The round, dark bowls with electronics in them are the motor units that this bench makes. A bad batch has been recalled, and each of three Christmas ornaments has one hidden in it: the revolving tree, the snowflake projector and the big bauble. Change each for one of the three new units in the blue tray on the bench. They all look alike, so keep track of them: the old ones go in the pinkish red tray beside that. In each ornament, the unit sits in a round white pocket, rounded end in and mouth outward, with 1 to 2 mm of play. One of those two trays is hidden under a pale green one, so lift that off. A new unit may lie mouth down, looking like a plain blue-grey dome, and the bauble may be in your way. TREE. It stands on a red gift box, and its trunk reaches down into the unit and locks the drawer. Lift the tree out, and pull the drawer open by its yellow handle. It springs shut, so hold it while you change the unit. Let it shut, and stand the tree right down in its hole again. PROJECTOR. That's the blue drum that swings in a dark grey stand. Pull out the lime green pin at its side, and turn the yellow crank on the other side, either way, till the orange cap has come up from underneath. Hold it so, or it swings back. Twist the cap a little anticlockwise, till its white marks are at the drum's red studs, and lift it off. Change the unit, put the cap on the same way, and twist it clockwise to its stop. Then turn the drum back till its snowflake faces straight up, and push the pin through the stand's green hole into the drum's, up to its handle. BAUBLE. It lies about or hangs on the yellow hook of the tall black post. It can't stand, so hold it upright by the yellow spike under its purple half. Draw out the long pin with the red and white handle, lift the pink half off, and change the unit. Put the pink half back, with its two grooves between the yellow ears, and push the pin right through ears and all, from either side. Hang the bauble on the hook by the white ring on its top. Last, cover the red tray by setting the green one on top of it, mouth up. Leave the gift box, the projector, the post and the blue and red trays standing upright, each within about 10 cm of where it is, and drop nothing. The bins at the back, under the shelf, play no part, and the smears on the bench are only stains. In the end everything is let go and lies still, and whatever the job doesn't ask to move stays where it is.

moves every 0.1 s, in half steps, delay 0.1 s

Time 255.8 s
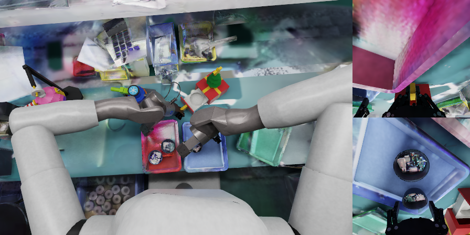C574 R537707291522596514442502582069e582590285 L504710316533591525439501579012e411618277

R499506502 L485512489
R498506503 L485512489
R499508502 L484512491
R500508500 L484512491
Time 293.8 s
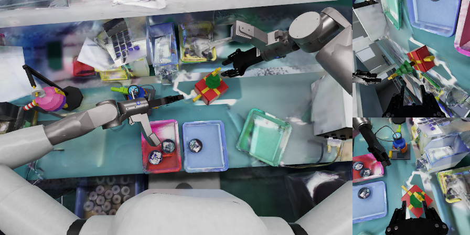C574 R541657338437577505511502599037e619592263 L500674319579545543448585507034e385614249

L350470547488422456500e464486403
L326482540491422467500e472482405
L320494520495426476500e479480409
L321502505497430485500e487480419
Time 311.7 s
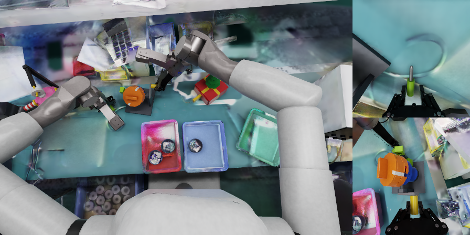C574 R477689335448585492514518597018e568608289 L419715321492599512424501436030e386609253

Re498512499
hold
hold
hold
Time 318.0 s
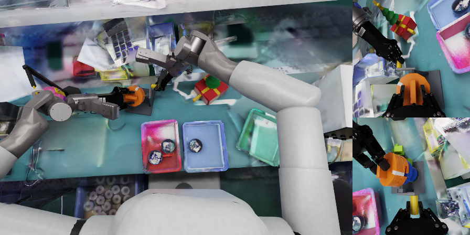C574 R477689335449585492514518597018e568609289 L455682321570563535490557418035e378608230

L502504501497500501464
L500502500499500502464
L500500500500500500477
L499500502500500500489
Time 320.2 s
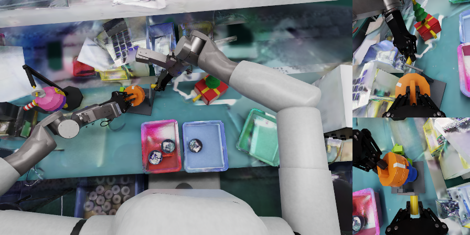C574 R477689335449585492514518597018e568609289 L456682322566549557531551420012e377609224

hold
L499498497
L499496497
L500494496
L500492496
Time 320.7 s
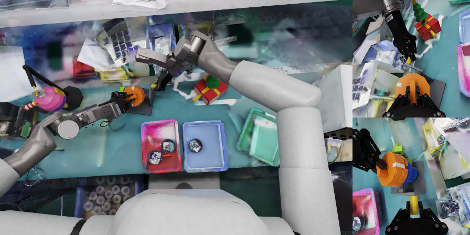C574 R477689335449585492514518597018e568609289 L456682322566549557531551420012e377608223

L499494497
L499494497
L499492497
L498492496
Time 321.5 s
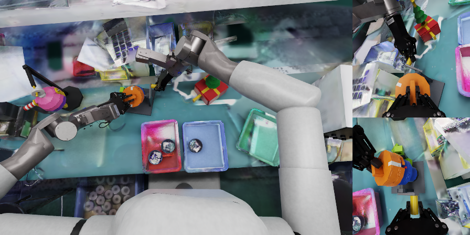C574 R477689335448585492514518597018e568609289 L455680321566548557531551420012e376608221

L500492496
L500492496
L499492497
L500494500
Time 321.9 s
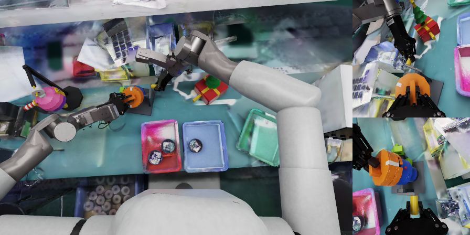C574 R477689335448585492514518597018e568609289 L455679319566549557531551420012e376608219

L502496501
L502496501
L502496501
L502496501
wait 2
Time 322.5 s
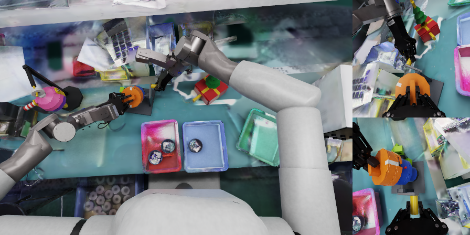C574 R477689335448585492514518597018e568609289 L455678320566549557531551420012e376607218

hold
L500482488
L499466478
L492470477496498500490
L488482477493498500490
L488488477493498500490
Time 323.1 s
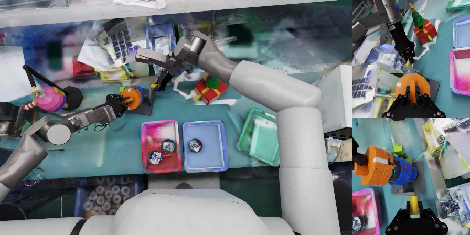C574 R477689335448585492514518597018e568609289 L454674315566550556531549419012e376607212

L488488477493498500490
L489488475491498499490
L488488477490498501490
L491490483
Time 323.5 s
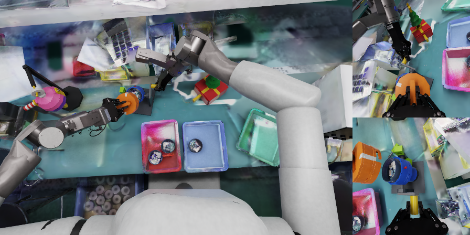C574 R477689335448585492514518597018e568609289 L452672310565554553531544416012e377606206

L490498485495500501490
L488510481490498501490
L483514481488498500490
L485514478488498500490
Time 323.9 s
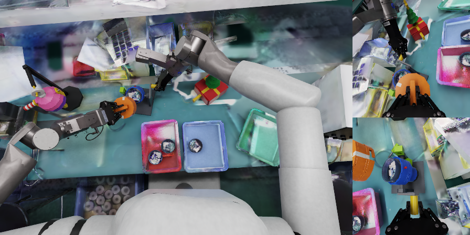C574 R477689335448585492514518597018e568609289 L450672306565558550531540414012e378606202

L483516478488496500490
L484516477487498502490
L490510485490500501490
L492512491491498499490
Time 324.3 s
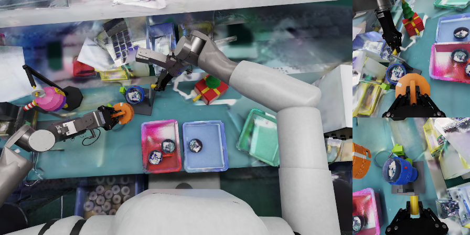C574 R477689335448585492514518597018e568609289 L447675302564562545531533411012e378605200

L486520487490498501490
L485526482487498502490
L485526482486496501490
L485526482486496501490
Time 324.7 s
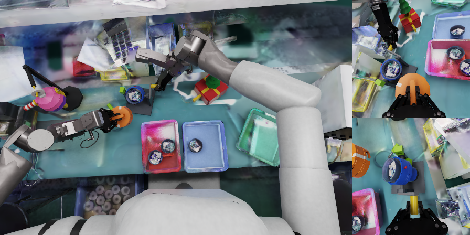C574 R477689335448585492514518597018e568609289 L445678299563566541532527409012e378605199

L485524482487498502490
L487526486487498502490
L490530490486498501490
L493532489486498501490
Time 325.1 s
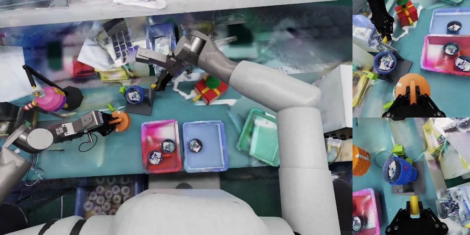C574 R477689335448585492514518597018e568609289 L443682296562570536533519408012e378605200

L491532488486498501490
L491532488486498501490
L492528491488498500490
L495528493490500501490
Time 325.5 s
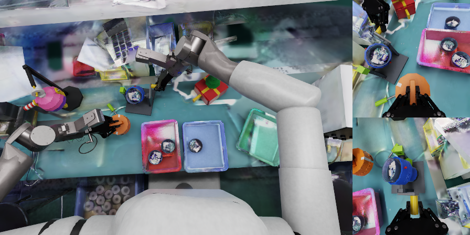C574 R477689335448585492514518597018e568609289 L441688295561573531534511407012e377605203

L497532494490500501490
L499532495491498499490
L498530496491498499490
L499528497493500500490
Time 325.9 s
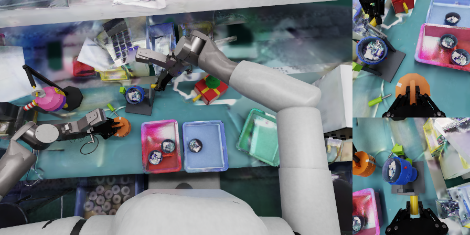C574 R477689335448585492514518597018e568609289 L441692294561575527534507406012e377606206

L499526497493500500490
L499522497493498500490
L497520498495498501490
L498520496
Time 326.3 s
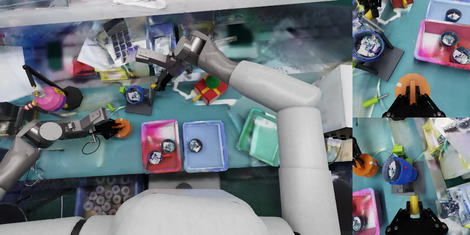C574 R477689335448585492514518597018e568609289 L441697294560576524534503406012e376606210

L499518497496498500490
L499516497
L498514499
L499514497
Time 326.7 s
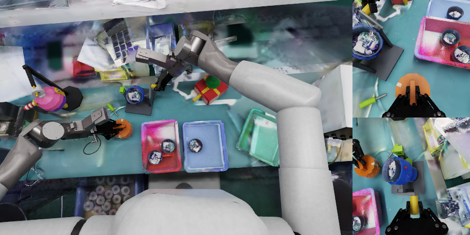C574 R477689335448585492514518597018e568609289 L440700294560577523535501406012e376606212

L499514497
L499512497
L499512497
L501512498
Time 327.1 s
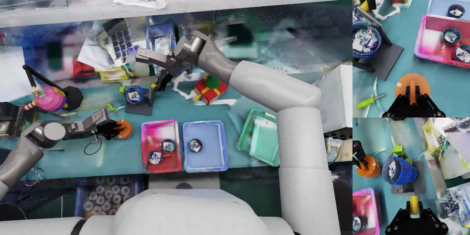C574 R477689335448585492514518597018e568609289 L440702294560576523535501406012e376607213

L499512497
L499512497
L498512499
L499512497
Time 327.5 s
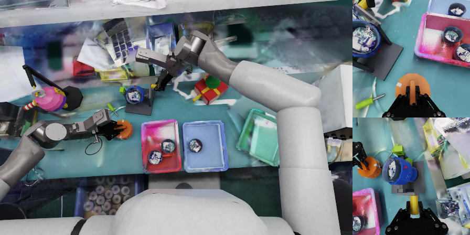C574 R477689335448585492514518597018e568609289 L440703294560576523535501406012e376607214

L499512497
L499512497
L498510499
L498508499499500502524
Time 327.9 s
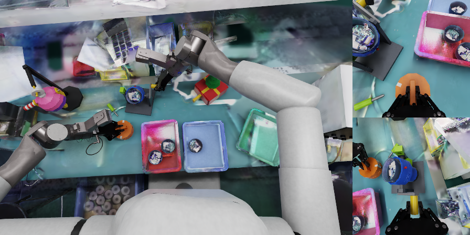C574 R477689335448585492514518597018e568609289 L440705294560576523535501406012e376607215

L499506497499500502524
L499504497499500502519
L501504498500500500505
hold
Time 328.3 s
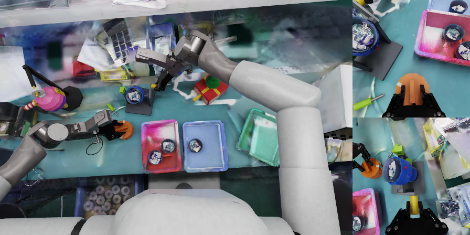C574 R477689335448585492514518597018e568609289 L440705294560577523535501406034e376607215

L499504497
hold
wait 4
L500474500
L500450500
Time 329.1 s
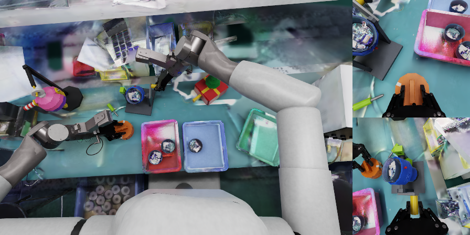C574 R477689335448585492514518597018e568609289 L440705293560577523535501406034e376607216

L507428516508508507500
L513422529515516514500
L524430539522520518535
L526444543524520519535
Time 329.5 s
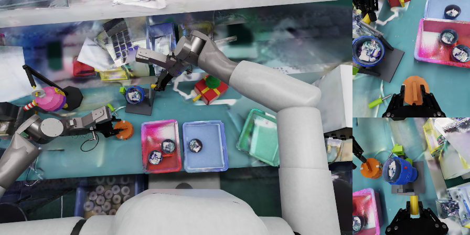C574 R477689335448585492514518597018e568609289 L441693296556580523528508404040e376606211

L521466524513512510523
L511484509503504502507
hold
hold
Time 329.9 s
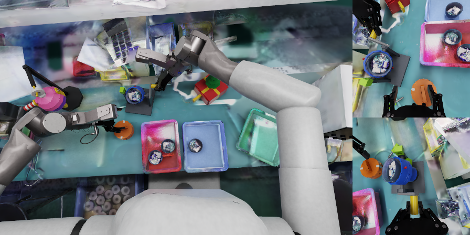C574 R477689335448585492514518597018e568609289 L444688300552581526520517404069e376607213

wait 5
L502500504503504502500e500500504
L508500514511514513500e499502518
L513500529523526525500e500502535
L524492542530536531500e501502549
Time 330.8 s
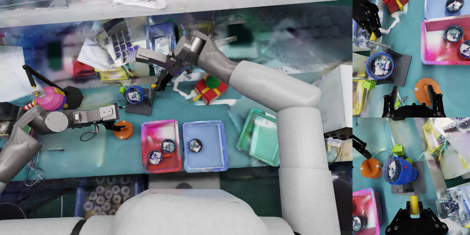C574 R477689335448585492514518597018e568609289 L445687303548583527512524404069e376607216

L531482555535540534500e504502558
L538470562539540537500e505500559
L538464559537536531500e507500555
L537466547531530523500e507500543
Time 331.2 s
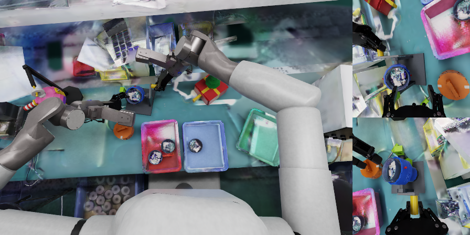C574 R477689335448585492514518597018e568609289 L450684314535586538477547415069e377607226

L524476530520518514500e506500526
L513490510508508507500e502500513
L502498504
hold
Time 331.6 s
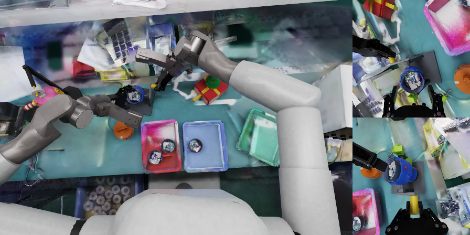C574 R477689335448585492514518597018e568609289 L454680319532584544463554424069e378607231

hold
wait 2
L500506504
L503510506
L503514506
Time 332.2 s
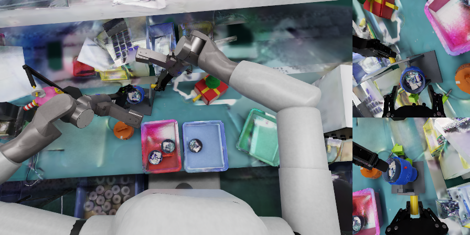C574 R477689335448585492514518597018e568609289 L454680320531584545463554424069e378607232

L502514504500498500500
L501514503
L503514502
L501512503
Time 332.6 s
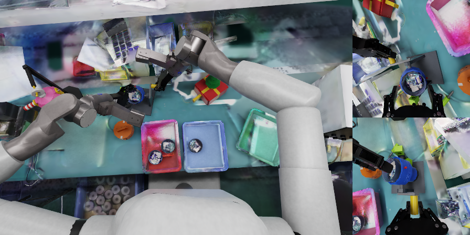C574 R477689335448585492514518597018e568609289 L455682322531584545464554424069e378607234

L501512503
L501512503
L501510503
L501510503
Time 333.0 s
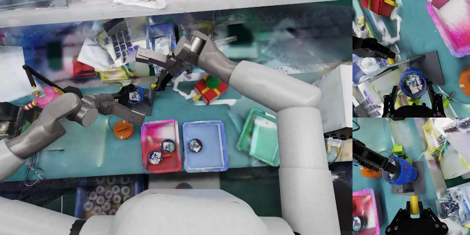C574 R477689335448585492514518597018e568609289 L455683322531584545464554424069e379608235

L501510503
L502510501
L502510501
L502510501
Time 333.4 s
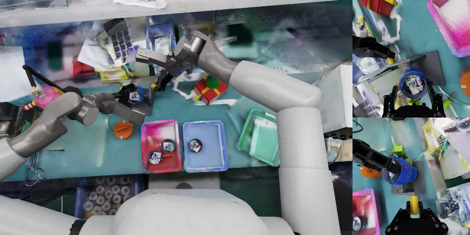C574 R477689335448585492514518597018e568609289 L455684323531584545464554424069e379608236

L501512503
L502510504
L501510503
L502508501
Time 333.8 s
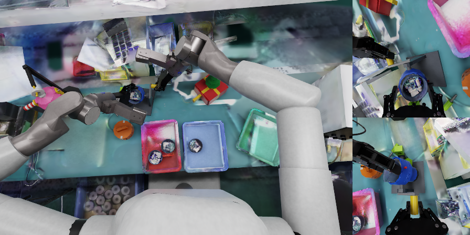C574 R477689335448585492514518597018e568609289 L455686324531584545464554424070e379608237

L500506500500500500460
L501504498500500500460
L501504498500500500460
L500508493497500501461
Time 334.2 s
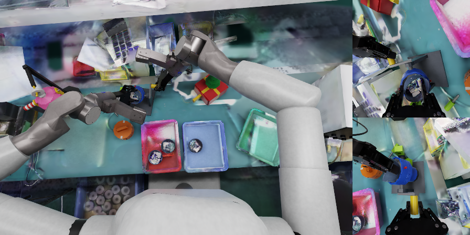C574 R477689335448585492514518597018e568609289 L455685326531583547464556425034e380608238

L497512489496500500471
R499504502 L495518485493500500486
R499504502 L493520484493500500488
R499504502 L493520484494500503488
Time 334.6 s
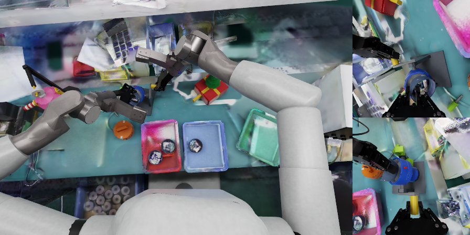C574 R477689335448585491514518597018e568609289 L456684326532582548464557426012e380608238

R499504502 L493520484494498503488
R499504502 L493520484495498501490
R499504502 L493520484493500500490
R499504502 L493520484493500500490
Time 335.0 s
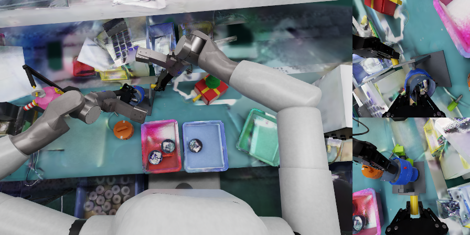C574 R477689335448585491514518597018e568609289 L456684326532582548464557426012e380608238

R499504502 L493520484493498500490
R498504503 L493520484494498503490
R498504503 L493520484494498503490
R501506503 L493520484493500500490
